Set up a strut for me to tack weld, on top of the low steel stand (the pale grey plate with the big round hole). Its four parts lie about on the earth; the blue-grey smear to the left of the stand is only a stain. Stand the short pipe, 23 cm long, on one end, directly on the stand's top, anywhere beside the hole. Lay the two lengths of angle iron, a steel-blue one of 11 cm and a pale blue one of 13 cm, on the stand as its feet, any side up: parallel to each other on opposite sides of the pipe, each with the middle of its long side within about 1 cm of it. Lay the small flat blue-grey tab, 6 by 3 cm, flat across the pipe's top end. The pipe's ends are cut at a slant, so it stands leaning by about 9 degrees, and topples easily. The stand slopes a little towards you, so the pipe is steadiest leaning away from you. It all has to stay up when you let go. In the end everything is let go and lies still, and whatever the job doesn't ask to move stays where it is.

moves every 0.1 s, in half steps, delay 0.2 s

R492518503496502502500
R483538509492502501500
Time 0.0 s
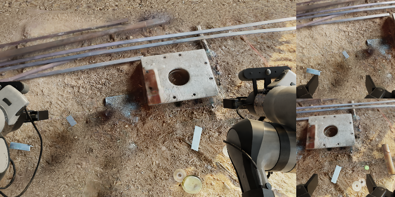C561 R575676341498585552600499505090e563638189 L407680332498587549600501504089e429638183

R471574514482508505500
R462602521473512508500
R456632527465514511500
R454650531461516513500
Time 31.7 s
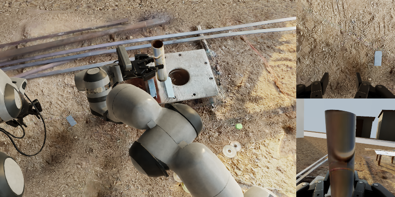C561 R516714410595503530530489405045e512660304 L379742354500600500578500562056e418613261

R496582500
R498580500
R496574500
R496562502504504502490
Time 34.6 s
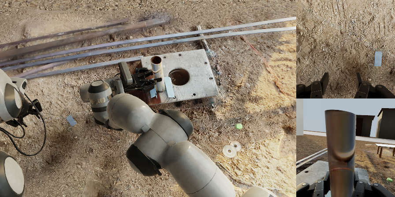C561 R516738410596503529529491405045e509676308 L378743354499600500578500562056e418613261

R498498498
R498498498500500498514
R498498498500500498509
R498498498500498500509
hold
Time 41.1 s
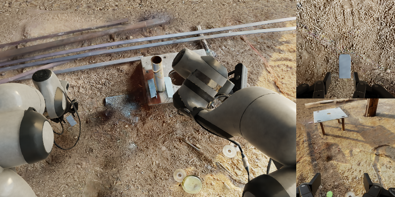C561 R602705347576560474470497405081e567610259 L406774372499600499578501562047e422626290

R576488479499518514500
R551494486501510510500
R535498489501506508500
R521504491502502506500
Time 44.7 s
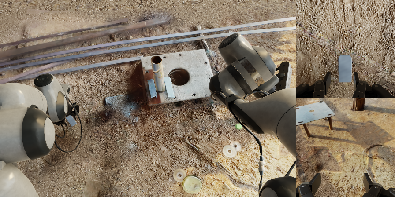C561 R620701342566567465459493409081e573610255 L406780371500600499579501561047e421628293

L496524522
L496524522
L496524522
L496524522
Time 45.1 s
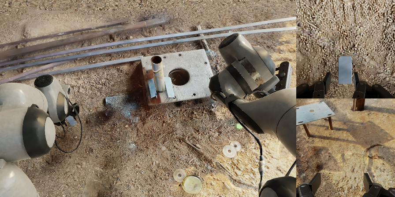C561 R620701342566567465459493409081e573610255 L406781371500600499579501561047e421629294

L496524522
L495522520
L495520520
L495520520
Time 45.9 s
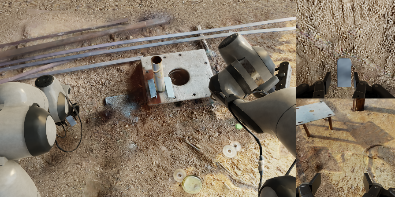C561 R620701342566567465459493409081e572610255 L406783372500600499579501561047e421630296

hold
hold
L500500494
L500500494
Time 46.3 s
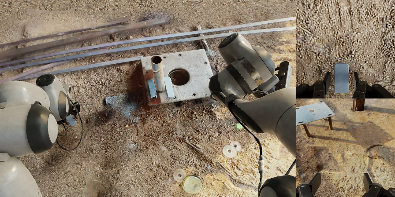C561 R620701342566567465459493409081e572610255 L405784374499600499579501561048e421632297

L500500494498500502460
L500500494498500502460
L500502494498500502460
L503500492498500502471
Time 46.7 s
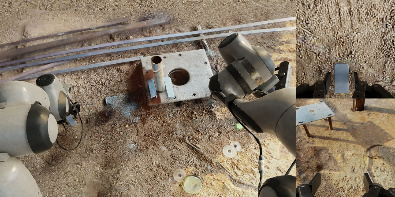C561 R620701342566567465459493409081e572610255 L405783374499600500579501562029e421632297

L503498492498500502472
L503498492498500502472
L503498492498500502472
L503498492
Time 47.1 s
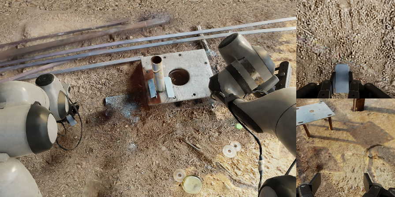C561 R620701342566566465459493409081e572610255 L405783374499600500579501561028e421631297

L503498492
L503498492
L503500492
L503490492
L503482492
L509462493498504502490
L514440495498506502490
L532406502500512502490
L543376509502516502490
L567352517502522502490
L583340520502524502490
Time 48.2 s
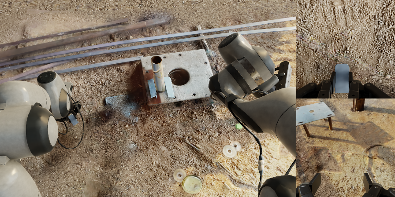C561 R620701342566566465459493409081e572610255 L410778375500600499581501558028e423628293

L599342523502526502490
L604348526504524504490
L606360528504522504490
L608368530504520506490
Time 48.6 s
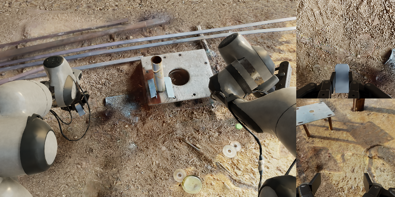C561 R620701342566566465459493409081e572610255 L426757379501600500588499547028e426622284

L608374534502518506490
L610378538502518506490
L611380540502516506490
L613382542503516508490
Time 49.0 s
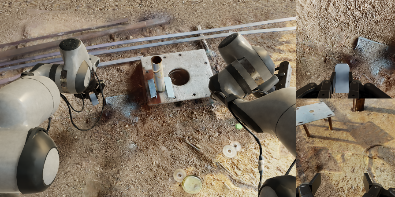C561 R620701342566566465459493409081e572610255 L445740384502600500593498536028e430619278

L615386544503516508490
L617390549503516508490
L618398553503516508490
L620406559503516508490
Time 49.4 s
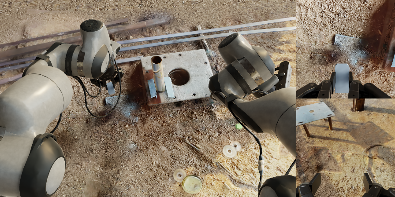C561 R620701342566566465459493409081e572610255 L466724388502600501597497526028e434619278

L624414565503518508490
L627420567504518506490
L621432567504518506490
L613440566503518508490
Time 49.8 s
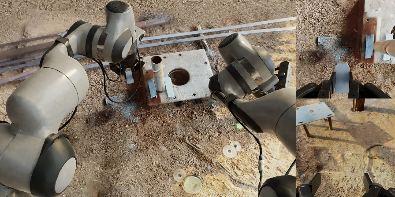C561 R620701342566566465459493409081e572610255 L487711393502600501599497513028e440623283

L592456561505516508490
L576468556506516506490
L551480548506512506490
L531484540504510506490
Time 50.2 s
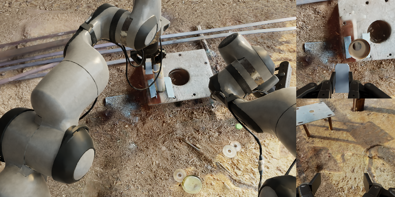C561 R620701342566566465459493409081e572610255 L506706398502600502600498503028e447630292

L512484533504506506490
L500482528506504506490
L492478522506502506490
L487476517506500506490
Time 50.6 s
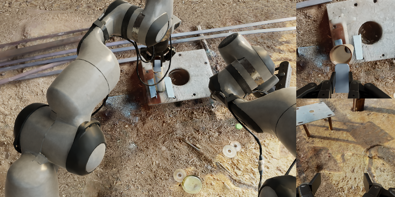C561 R620701342566566465459493409081e572610255 L512708402502600502600498499028e450636296

L485474513506500506490
L485474513506500506490
L485476513504500506490
L489478509
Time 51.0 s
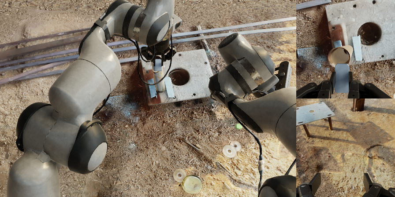C561 R620701342566566465459493409081e572610255 L511707403501600503600499498028e451637297

L493486508
L498496506
L500504504
L502506502
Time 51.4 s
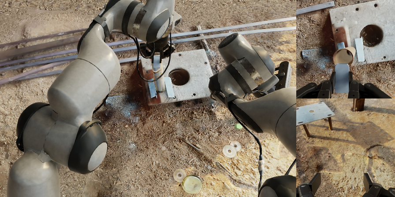C561 R620701342566566465459493409081e572610255 L510704403499600504600501498028e451637297

L500504500
hold
hold
L498496498
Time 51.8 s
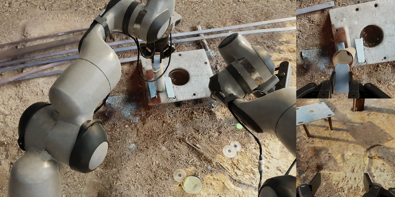C561 R620701342566566465459493409081e572610255 L510705404499600503600501498028e451638298

L498496498
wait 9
L500500504
L499502512
L500504524
L502506534
L503512542
L506520549
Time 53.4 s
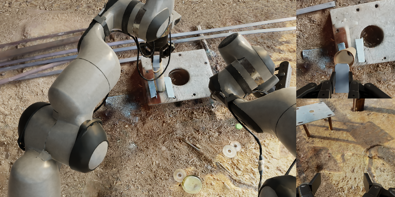C561 R620701342566566465459493409081e572610255 L509704405499600503600501499028e451639299

L509524545
L509526539
L508524531
L506522523
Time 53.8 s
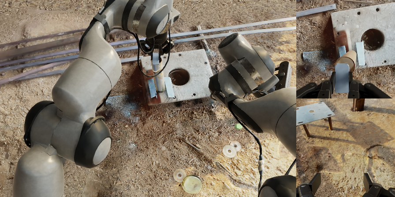C561 R620701342566566465459493409081e572610255 L509706409499600503600501500028e452642302

L505516516
L505514514
L505510512
L505510512
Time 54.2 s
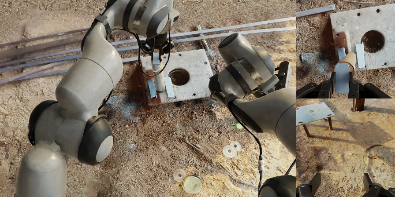C561 R620701342566566465459493409081e572610255 L510707410499600502600501500028e453645304

L505510512
L505510512
L505510512
L505508512
L503504508
L502502506
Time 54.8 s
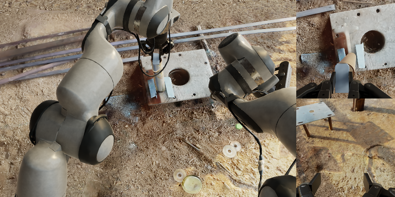C561 R620701342566566465459493409081e572610255 L510709411499600502600501499028e453646304

hold
hold
hold
hold
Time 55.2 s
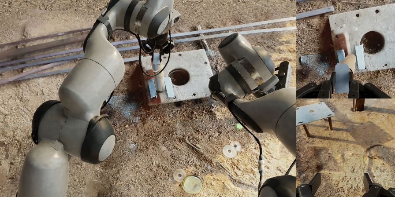C561 R620701342566566465459493409081e572610255 L510709412499600503600501498028e454647305

hold
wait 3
L500500498500500500526
L500500498500500500526
L500500496500500500526
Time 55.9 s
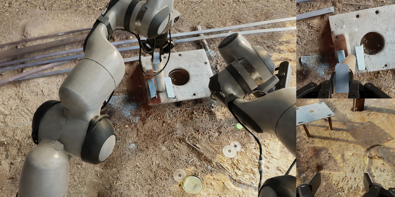C561 R620701342566566465459493409081e572610255 L510709412499600504600501498028e454647305

L498500496500500500518
L498500496
L498500494
L498500494
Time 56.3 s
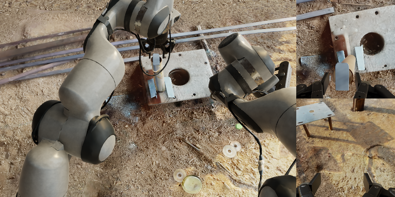C561 R620701342566566465459493409081e572610255 L510709412499600504600501498053e454647305

L498500494
L498502496
L498502496
hold
hold
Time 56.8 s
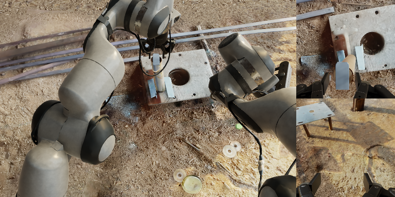C561 R620701342566566465459493409081e572610255 L510709412499600504600501498053e454646304

L500492500
L500486500
L498468498
L496452496
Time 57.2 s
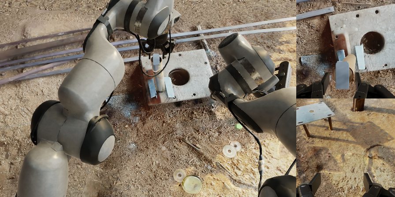C561 R620701342566566465459493409081e572610255 L510708411499600504600501498053e454645304

L491426483
L486408473
L477406454
L471412436
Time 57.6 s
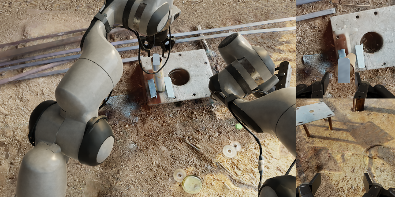C561 R620701342566566465459493409081e572610255 L509700410499600505600501498053e453642302

L467438427
L464462421
L469484434494500498500
L480498450494500496500
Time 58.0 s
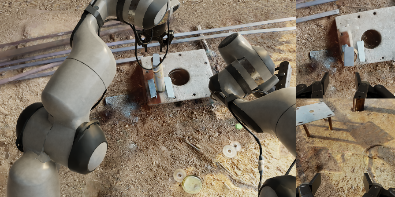C561 R620701342566566465459493409081e572610255 L505688402498600506600503498053e450634295

L492506469496500494500
L501508484496500494500
L509506493496500494500
L510504497496500494500
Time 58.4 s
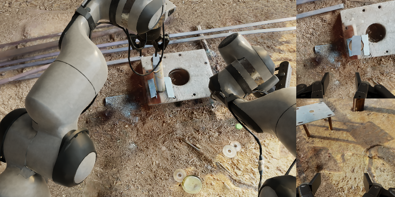C561 R620701342566566465459493409081e572610255 L501687396497600505600504498053e446628289

L512500499496500494500
L512500499497500492500
L510498501498500494500
L506498502
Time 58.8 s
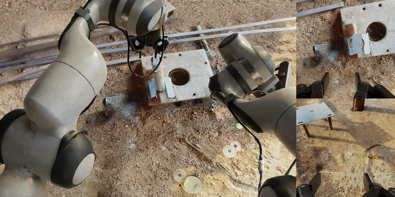C561 R620701342566566465459493409081e572610255 L502688396498600504600502499053e446628288

L506500500
L506500500
L504500500
hold
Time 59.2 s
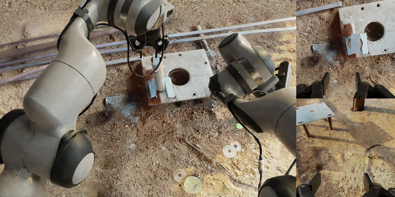C561 R620701342566566465459493409081e572610255 L502687396499600504600501499053e446628288

hold
hold
hold
hold
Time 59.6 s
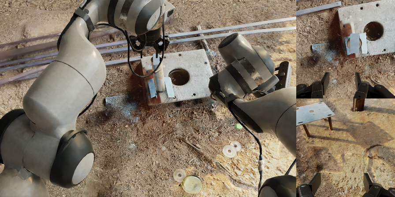C561 R620701342566566465459493409081e572610255 L502687396500600504600501498053e446628288

hold
hold
hold
hold
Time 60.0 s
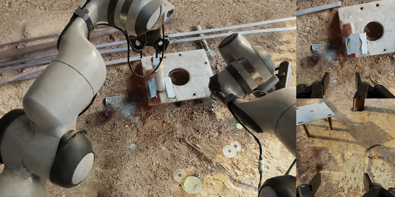C561 R620701342566566465459493409081e572610255 L502687396500600504600500498053e446628288

hold
hold
hold
hold
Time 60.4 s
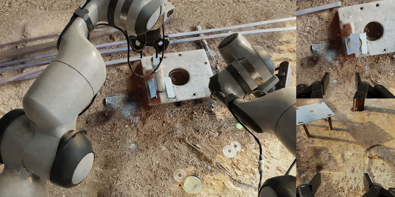C561 R620701342566566465459493409081e572610255 L502687396500600504600500498053e446628288

done
